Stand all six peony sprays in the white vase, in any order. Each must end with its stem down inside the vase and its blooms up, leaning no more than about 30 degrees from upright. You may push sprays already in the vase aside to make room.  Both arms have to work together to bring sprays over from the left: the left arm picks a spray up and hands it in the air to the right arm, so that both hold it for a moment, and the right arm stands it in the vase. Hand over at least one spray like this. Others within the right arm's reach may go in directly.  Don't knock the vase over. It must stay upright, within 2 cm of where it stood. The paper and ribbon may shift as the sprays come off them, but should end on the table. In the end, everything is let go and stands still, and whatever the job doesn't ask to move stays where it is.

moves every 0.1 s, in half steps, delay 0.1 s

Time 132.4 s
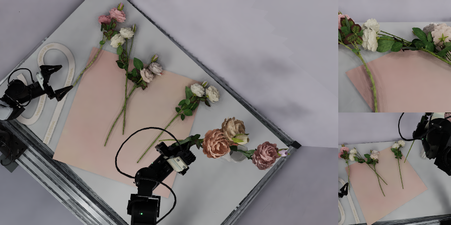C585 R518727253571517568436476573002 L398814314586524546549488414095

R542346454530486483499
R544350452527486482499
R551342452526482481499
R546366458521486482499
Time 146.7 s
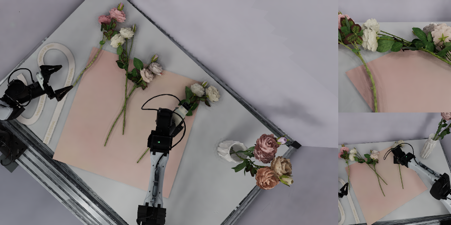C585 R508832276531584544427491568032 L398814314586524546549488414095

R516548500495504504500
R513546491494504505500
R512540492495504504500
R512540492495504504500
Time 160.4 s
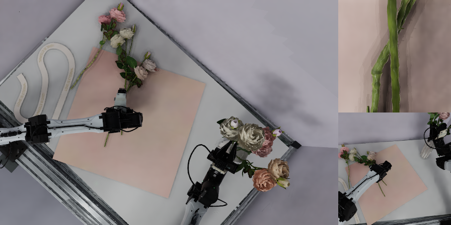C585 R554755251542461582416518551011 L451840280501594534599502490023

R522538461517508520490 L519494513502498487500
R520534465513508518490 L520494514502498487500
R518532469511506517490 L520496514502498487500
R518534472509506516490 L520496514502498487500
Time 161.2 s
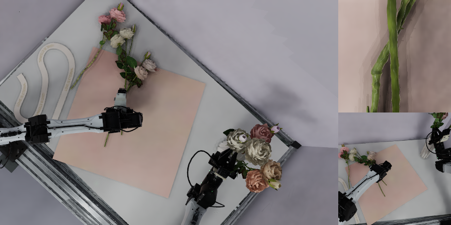C585 R556760246547457577417507555011 L451840281501594534599502490023

R513530478503506513490 L519496513501498489500
R513528481503506513490 L518496511501498489500
R513528484502504512490 L516496510501498492500
R511526485502504512490 L510496505500498494500
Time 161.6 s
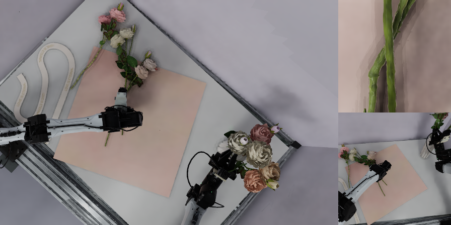C585 R557760245548456576417505556011 L452840282504594535600499491023

R511526485501504510490 L504496499
R510526487501504510490 L499498496
R509522489501504510490 L492498491
R506514492501502507490 L491498489
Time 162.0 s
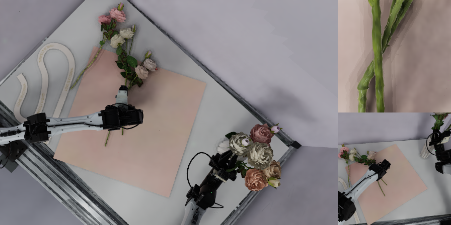C585 R558762244550457575418503557011 L454840284507593535600495492023

R503508497 L492498491
R500506500 L492498491
R500506503 L491498492
R498504504 L495498494
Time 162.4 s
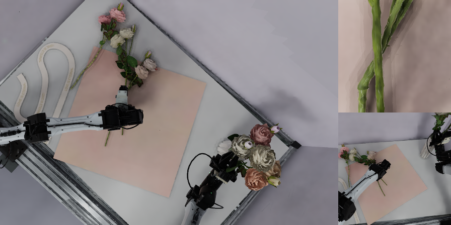C585 R558763242552457574418500558011 L454840284507593535600495492023

R498504504 L495498497
R498504504 L495498497
R498504504 L496498498
R498504504 L496498498
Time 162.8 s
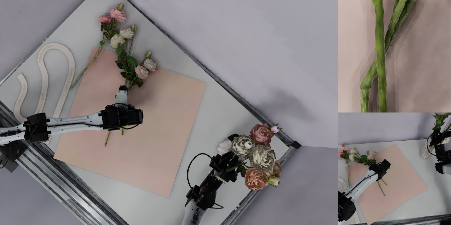C585 R558763242552457574418500558011 L454840283507593535600496492023

R500502503
R500502503
hold
hold
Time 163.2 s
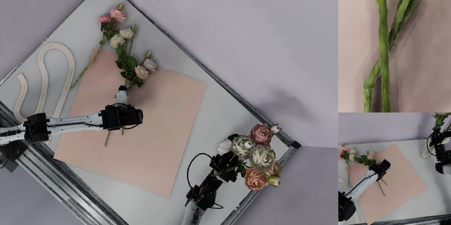C585 R558763243552458574418500558011 L453840283506593535600497492023

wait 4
R500500500499500498534 L502496499499502498478
R500498500500500500534 L502496499499502498478
R495496494500500500528 L504496499500502497488
R491494487 L507494499
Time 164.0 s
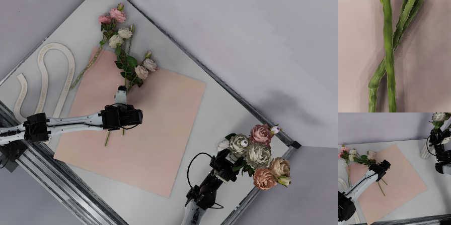C585 R559764243552459574418500558043 L452840283505593535600498492004

R479494473 L504480499
R471484459 L500466497
R462462446506500495500 L500438494502504496498
R458446438508500494500 L502408490504508492498
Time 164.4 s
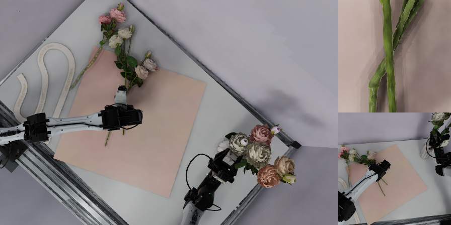C585 R557771240554465576418500558044 L452839283504593535600498492003

R463432447512500492500 L506408492504508489498
R458424441510500494500 L517398486510516481498
R454428437507500496500 L522404479516524479498
R448438423498500501500 L526410472522534476498
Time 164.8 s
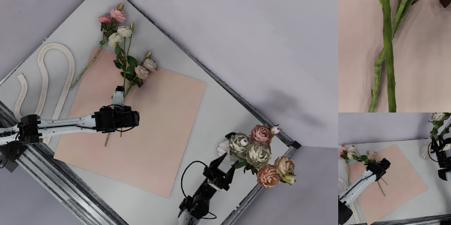C585 R553771234555468578418500558044 L451828281509593536599495488003

R447442422494500505500 L545406472527540467498
R445448429490498506500 L557400475530542461498
R443460439488496508500 L564396480532540457498
R436464462485490507500 L569392483532540454498
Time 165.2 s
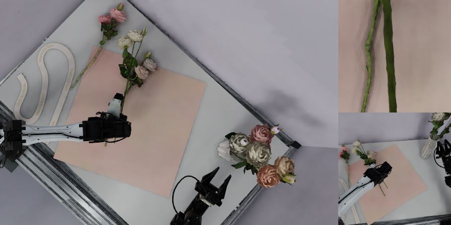C585 R545764222556473579418501558044 L452818274524589539594488469003

R426468481485484507500 L568394481535540455498
R416464500487476506500 L565394481535540455498
R410464508487472503500 L565392481534540453498
R408464510487470503500 L562396484532540452498
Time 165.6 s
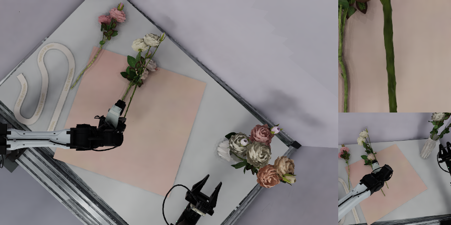C585 R535758218551480583415501553044 L457809268545580541584479449003

R408462510487468503500 L562400487532540452498
R407454511487468503500 L559404486531540450498
R408442510491468502500 L561404485531542450498
R407430511493468501500 L558404479530544448498
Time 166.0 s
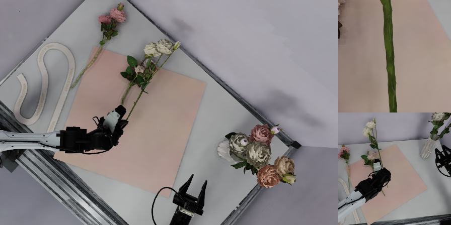C585 R523756220539489591408502540044 L460801266562568539569476432003

R407424508496468501500 L560400475528546447498
R406426507496468501500 L559396474527548445498
R407426505496468501500 L558392472526548444498
R407428505496470501500 L555388472527548443498
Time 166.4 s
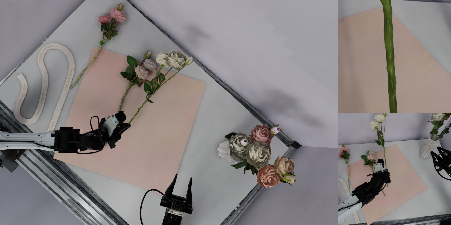C585 R510749222526494596403502526044 L464797263578555531550476417003

R408428502496470501500 L550386473527548443498
R406428501496470501500 L547384478527546443498
R407426498496470501500 L544382481527546443498
R412426496496470501500 L538380480527546443498
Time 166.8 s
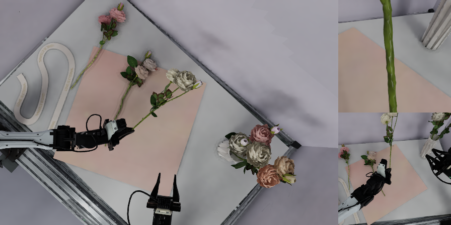C585 R497743224512500599401501512044 L468791258590540517527478406003

R421430494498474501500 L534384479527544445498
R438440492500480500500 L528396481522536452498
R451450492501484502500 L526402481522536452498
R462456493503486500500 L523410481522536455498
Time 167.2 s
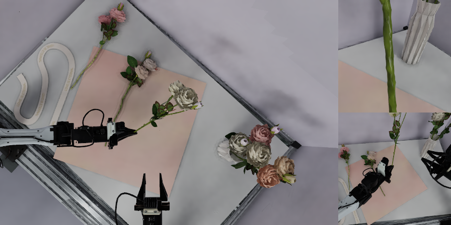C585 R487738225500505600400500500044 L472783256597525503507484402004

R471456493506490500500 L521420485519532458498
R478458493507492499500 L521430487519530460498
R482460494507494499500 L521440487517526464498
R488460495510494499500 L521448487517524467498
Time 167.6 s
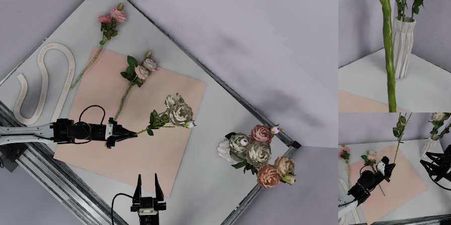C585 R484737225497507600400500497044 L473776253599513491492490401004

R488458495510496499500 L521452490515522469498
R488456495512496498500 L520452496514518470498
R490456495512496498500 L520446499514518470498
R490460495512496498500 L520442499512516468498
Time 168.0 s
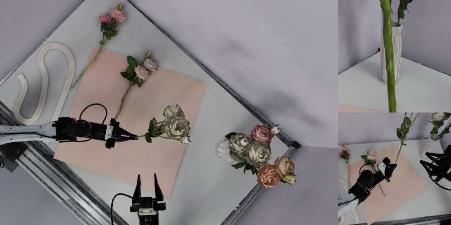C585 R483736225496507600400500496044 L474775251598510482483494402004

R493472495507498499500 L520442502511514470498
R495486497 L518446503509510474498
R497488497 L517450504508506475498
R500492497 L516454507506504476498
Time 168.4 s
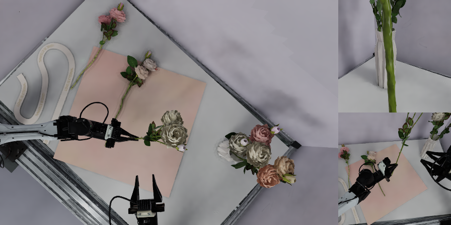C585 R482733225495505600400500495044 L474774250597507477478497403004

R503492497 L518454509506504476498
R503492497 L518456509507504478498
R503492497 L515460508504502480498
R502492499 L507468505503500485498
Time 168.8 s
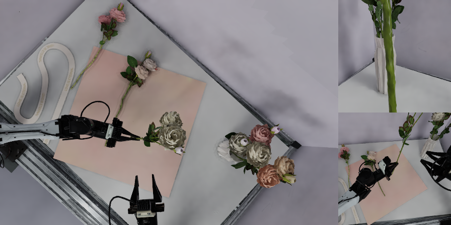C585 R482733224495505600400500495044 L476771250597503476476499403004

R503494497 L501476502502500490498
R502494499 L500486500502500493498
R502496499 L500494500
hold
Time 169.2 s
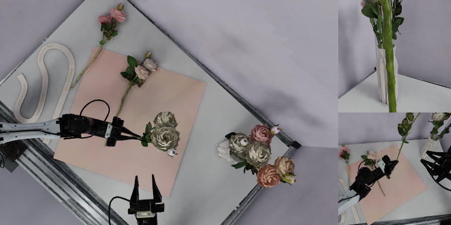C585 R482733224495504600400500495044 L477767251597497476476502403004

L500504500
L500506500
L500508500
L500506500
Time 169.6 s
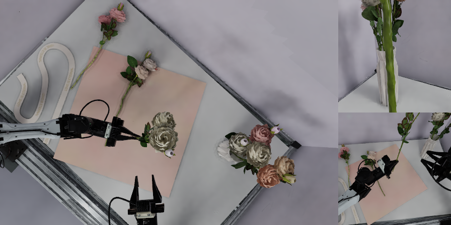C585 R482732224495503600400500495044 L477767251597496476476503403004

L500508500
L500506500
L500506500
L500506500
R499502511502500506500 L500508500
R498502523503500510500 L500506500
R494504552508500522500 L500506500
R491510582509498529500 L500506500
R491516573506498526500 L500506500
R492512577505500522500 L500504500
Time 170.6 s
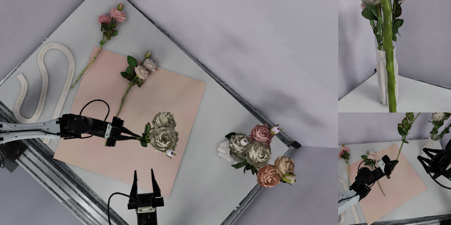C585 R481732233493499600401491493044 L477767251597497476476502403004

R493496569506502516500
R493486566508502512500
R495496565504502507500
R497510555500502506500
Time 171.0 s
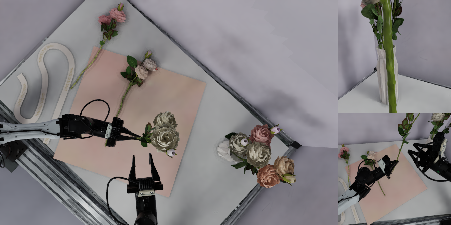C585 R480730241494495600401486493044 L477767251597497476476502403004

R496510551
R494512545
R494512539
R496516532
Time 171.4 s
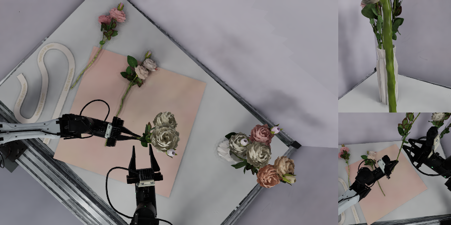C585 R480729247494494600401484493044 L477767251597497476476502403004

R496518529
R496520529
R495520531
R493520532
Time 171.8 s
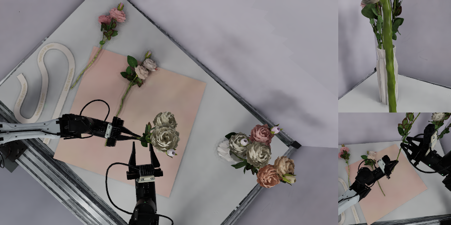C585 R480728250494493600401484493044 L477767251597497476476502403004

R494522526494500502500
R494522521494500502500
R495524515494500502500
R495524512493500501500
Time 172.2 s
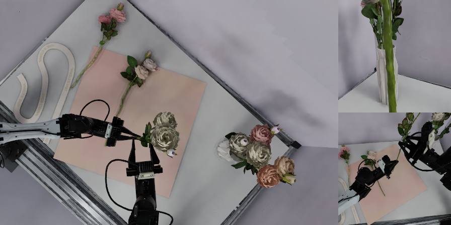C585 R480728252494493600401484493044 L477767251597497476476502403004

R495524512493500501500
R495524512493500501500
R495524512493500501500
R498522510
R500514506
R501508502
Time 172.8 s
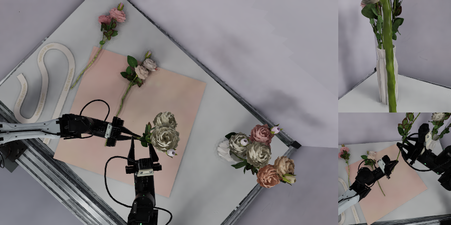C585 R479730253494495600402484493044 L477767251597497476476502403004

hold
hold
hold
hold
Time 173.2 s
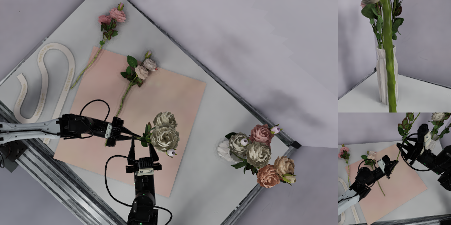C585 R479731254494496600402484494044 L477767251597497476476502403004

hold
hold
hold
R500496497503500500460
R502496499503500500460
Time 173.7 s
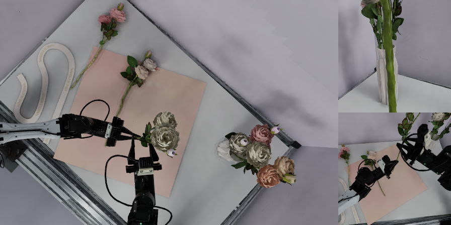C585 R479731254494496600402484494036 L477767251597497476476502403004

R502496499501500502473
R496496498502498496495
R499498498501500492500
R502498499501500492500
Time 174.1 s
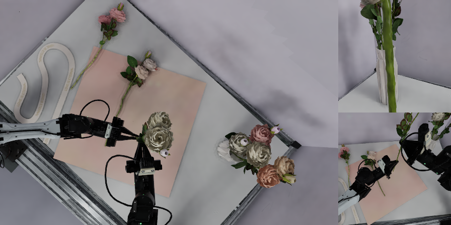C585 R480731254495496600402479494004 L477767251597497475475503403003

R502498499501500492500
R502498499501500492497
R502498499502502493497
R502498499502502493497
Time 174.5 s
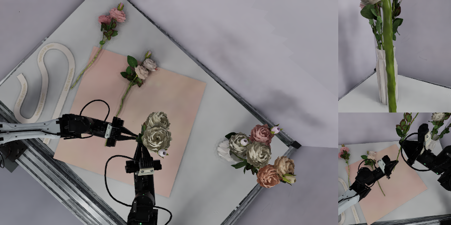C585 R479731254494496600402480493004 L477767250597497475475503403003

hold
R504498499
R504498499
hold
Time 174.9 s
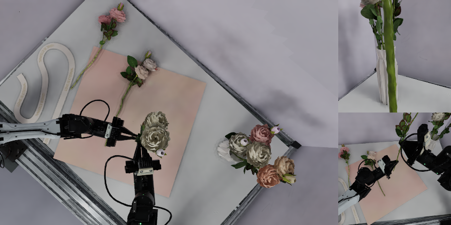C585 R479731253493496600402482493004 L477767251597497475475503403003

hold
hold
R504500499
R507500499
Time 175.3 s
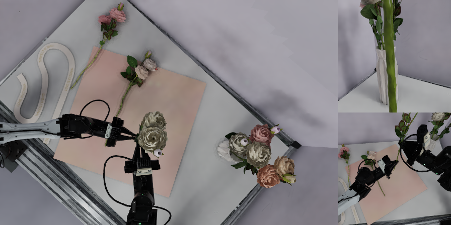C585 R478731253493496600402483492004 L477767251597497475475503403003

R507500499
R507498499 L500500500498500501530
R507498499 L500500500498500501530
R507498499 L487502503498500501525
R499496498499498511498 L477504507
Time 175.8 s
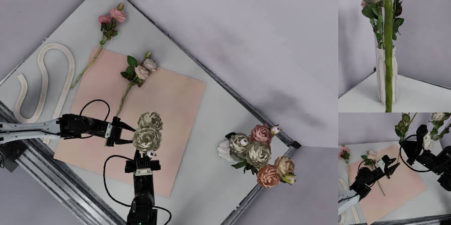C585 R479731254495496600401489495003 L477768251597497476476501403031

R497496497499494514498 L455514525501494507500
R503496495499494514498 L436510542501490510500
R505496496499494514498 L443484538501490504500
R513490491499496511498 L446478548501486507500
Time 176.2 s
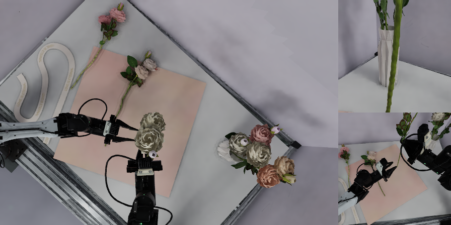C585 R481731254497496600401489497003 L471776254597506478479496402032

R517486489501496510498 L453494553498482513500
R512484487501494510498 L456520553497482521500
R511474482502500509498 L455534564496478527500
R503464479504502505498 L455536567495476528500
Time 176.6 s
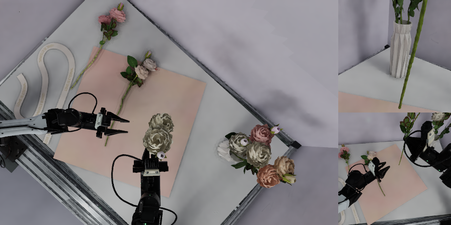C585 R486731253500495600401489500003 L465776262598511486487492401032

R497460479505504503498 L456532559496478527500
R499454474507508502498 L451534563495478528500
R501452476507514499498 L449536564493478529500
R502456477506514498498 L453534559495480528500
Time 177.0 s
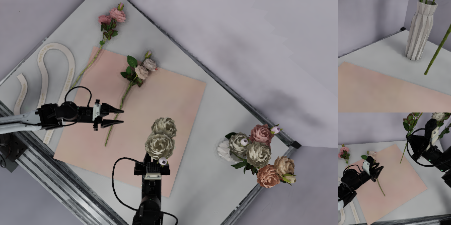C585 R488728251504493600401490503003 L459782271597525496499486401032

R499452477507516496498 L451538563495478531500
R496448477507516496498 L448540562495478531500
R495450478507514496498 L453536556495480528500
R496444477509514495498 L450532561495480528500
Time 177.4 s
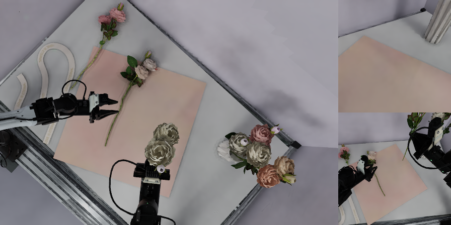C585 R490724249513490599401494513003 L453789281592539505513482402032

R499442474509516495498 L450530561495478531500
R496444477510514497498 L456520556496482527500
R495442475510514497498 L457514560496480527500
R496440474510514497498 L458510565498480525500
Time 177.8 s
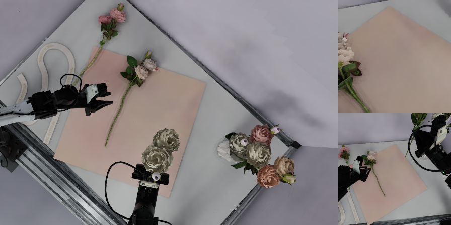C585 R492720248522487597402499522003 L445798289583555512527480406032

R496442474510514497498 L464508560498482523500
R498438473512514495498 L461520562496482527500
R497438471513516494498 L458532565495480531500
R496440474513512497498 L463534558493482529500
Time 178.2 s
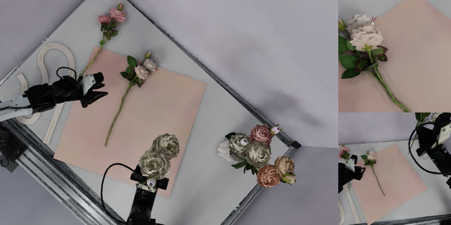C585 R494716245531484594405504532003 L439801300573565519541480411032

R495436473515514496498 L458542562493482532500
R497432471516514494498 L454544563492482533500
R495434473516512494498 L460536558495484531500
R495432473516514494498 L458538562493482532500
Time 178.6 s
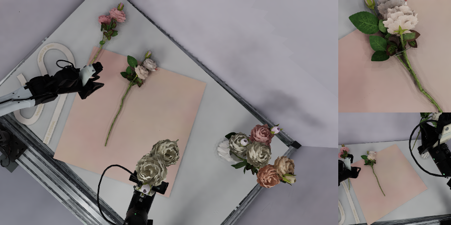C585 R495712244538480590409507540003 L433806308562575522552482416032

R498434473516514494498 L454542563493482535500
R495438475515512496498 L459536556493484532500
R496442477515512496498 L452540561492482533500
R496446480513512494498 L448544560490480535500
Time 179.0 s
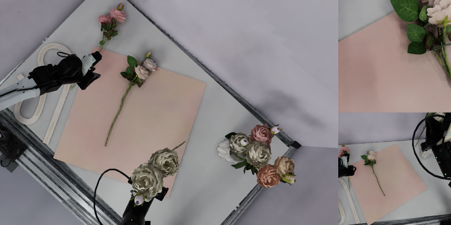C585 R497706240545474585413510549003 L427812317549584525562486423032

R493452485512510495498 L454536554492484533500
R491460489510508497498 L453544556492484533500
R489468493509504498498 L450550556490484535500
R487480500 L459542545492488528500
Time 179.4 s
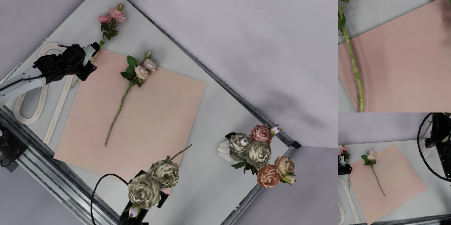C585 R498700237551468580418511557003 L422819326534591525572492431032

R485488507 L470552539494490524500
R482490510503494503498 L482556528497496518500
R481492511503492503498 L494546524498498513500
R482494513503492503498 L503544521499502508500
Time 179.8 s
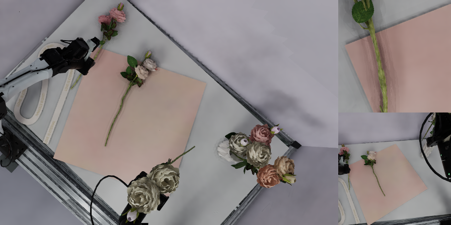C585 R499698236554467577421511560003 L418829332522595522577497436032

R480496514503490503498 L507534523
R483498514501492504498 L509526523
R488504513500492503498 L512520524506504500500
R491506511500494503498 L514514525507504499500
